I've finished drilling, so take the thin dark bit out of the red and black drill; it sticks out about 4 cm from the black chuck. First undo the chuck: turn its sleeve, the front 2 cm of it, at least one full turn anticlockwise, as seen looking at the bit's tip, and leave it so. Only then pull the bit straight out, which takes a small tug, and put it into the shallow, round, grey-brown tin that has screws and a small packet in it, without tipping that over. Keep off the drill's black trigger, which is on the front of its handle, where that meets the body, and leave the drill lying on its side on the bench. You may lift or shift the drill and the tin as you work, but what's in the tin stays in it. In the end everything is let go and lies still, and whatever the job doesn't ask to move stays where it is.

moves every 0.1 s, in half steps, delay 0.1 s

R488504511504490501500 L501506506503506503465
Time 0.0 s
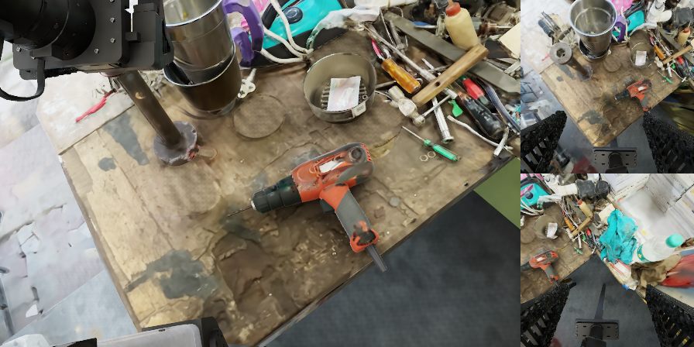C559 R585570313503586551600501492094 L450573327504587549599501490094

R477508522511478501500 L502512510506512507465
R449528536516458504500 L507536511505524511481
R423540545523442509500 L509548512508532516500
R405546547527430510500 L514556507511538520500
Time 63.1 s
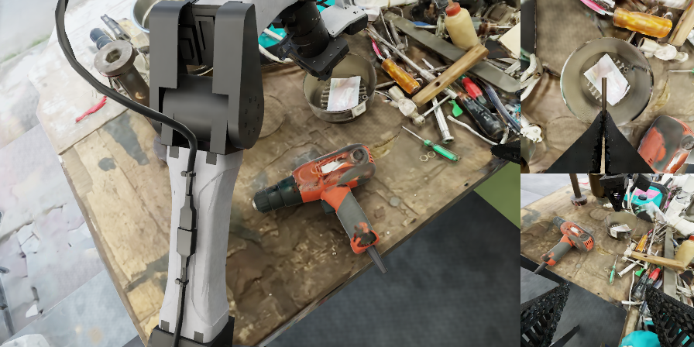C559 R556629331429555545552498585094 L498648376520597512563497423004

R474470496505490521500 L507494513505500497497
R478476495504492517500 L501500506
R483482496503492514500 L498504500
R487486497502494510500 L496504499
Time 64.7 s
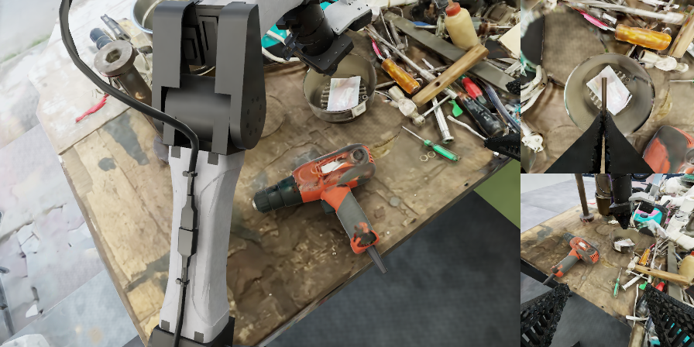C559 R553624331422545543549501587094 L501650379522596516563499422004

L507570496
L508560498502500501497
L508550500
L506536500502500501497
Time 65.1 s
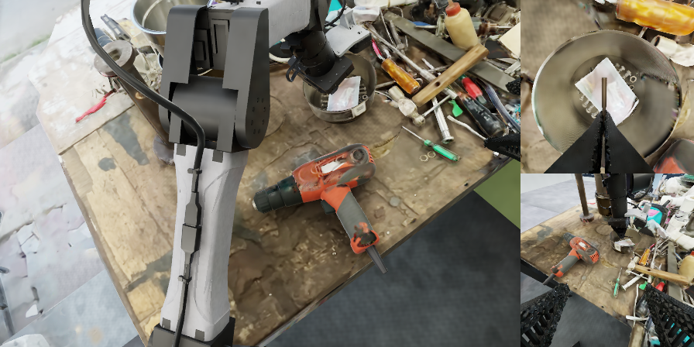C559 R553624331422545543549501587094 L500660377522596515563497423004

L503528495
L503516495
L501510496
L501506496
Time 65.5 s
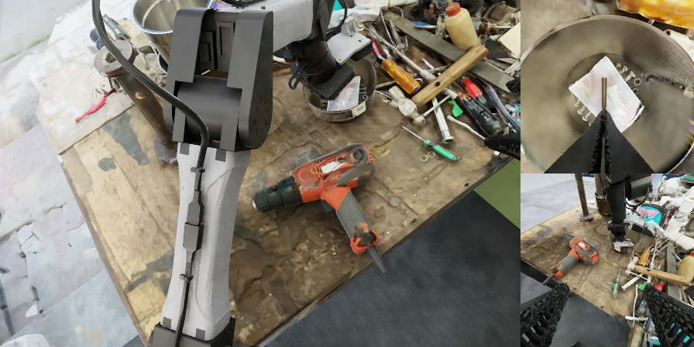C559 R553624331422545544549500587094 L501665377522596515563498422004

L501504498
L501506496
L501506496
L501504496
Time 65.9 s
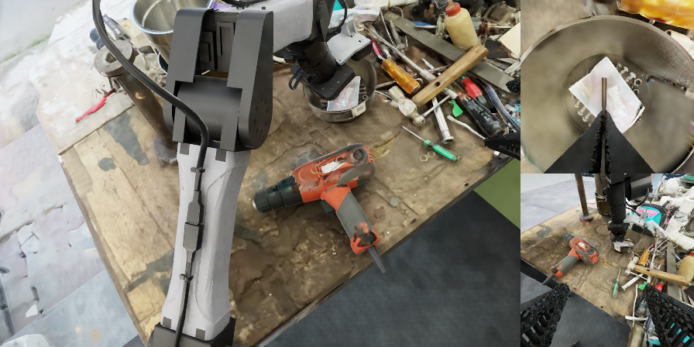C559 R553624331422545544549500587094 L501665377522596516563498422004

hold
hold
hold
hold
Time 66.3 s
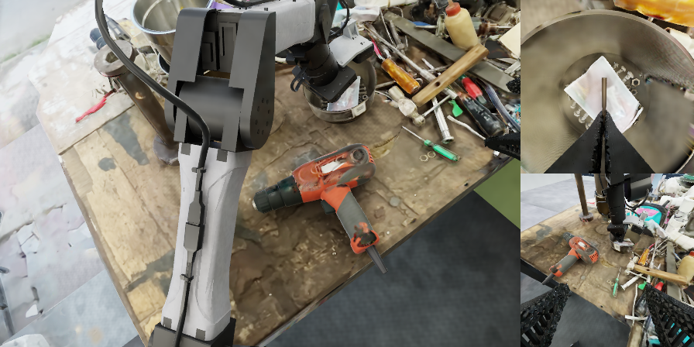C559 R553624331422545544549500587094 L501666377522596515563498422004

hold
hold
hold
hold
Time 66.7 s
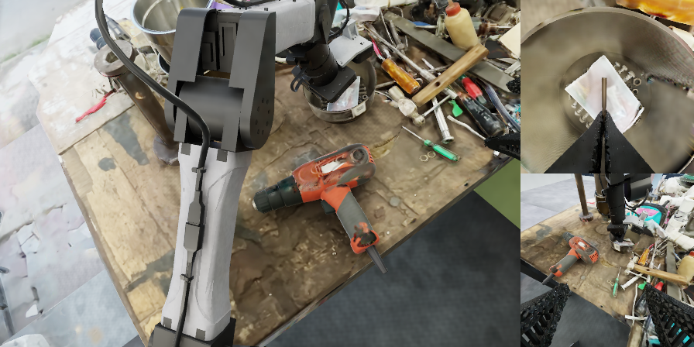C559 R553624331422545544549500587094 L501666377521596515563498423004

L500498498498500500540
L500498498498500500540
L499490494496500501533
L498484490494500501509
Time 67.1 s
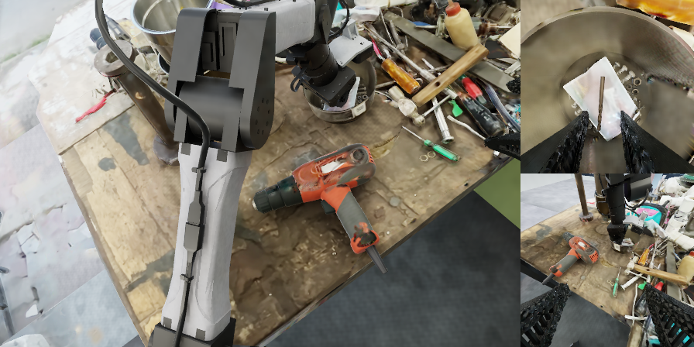C559 R553624331422545544549500587094 L501666377521596516563499423042

L497458488492500502505
L495432487492500502500
L497400486
L496372485500500500500
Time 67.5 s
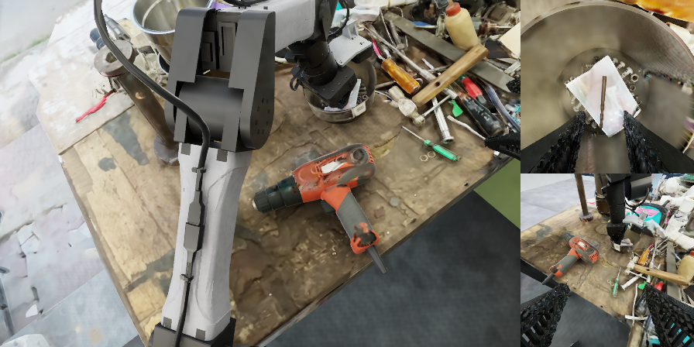C559 R553624331422545544549500587094 L501664375520597512563497423048

L495352474
L495336466507500496500
L495344456507500496500
L490368438
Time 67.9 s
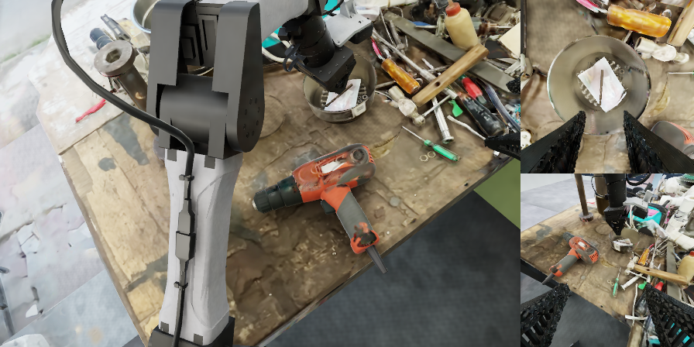C559 R553624331422545544549500587094 L500651374520597513564497423048

L489406443
L492432453496500501500
L493454467
L495464472
